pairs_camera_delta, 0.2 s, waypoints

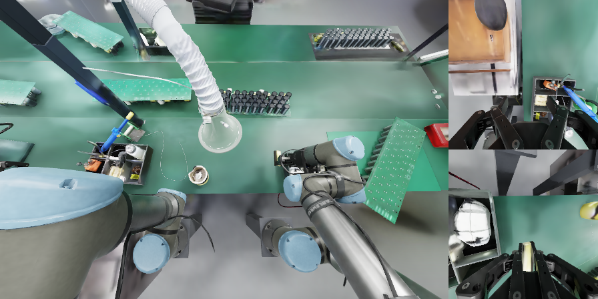R 272 69 704, -34 26 90, -93 -20 -30, 21. L -689 135 519, -1 33 94, 0 -94 33, 87. Camera 789, 1 -33 -94

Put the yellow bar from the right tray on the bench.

R: position x=-18 y=-2 z=+2 rotation rx=-0.3 ry=-6.1 rz=-19.5 grip=-11 | L: position x=+0 y=+0 z=+0 rotation rx=+0.0 ry=+0.0 rz=-0.1 grip=+1
